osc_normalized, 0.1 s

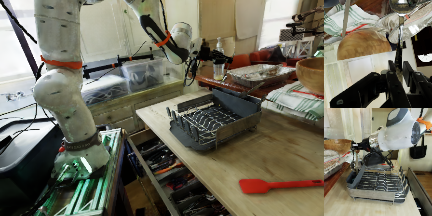R 702 254 331, 92 -18 -34, 27 93 25, 15. Camera 293 -541 503, 4 90 -43, 99 -10 -12

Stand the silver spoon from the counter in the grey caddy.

[0.002, 0.003, -0.003, 0.000, 0.000, 0.000, 1.00]
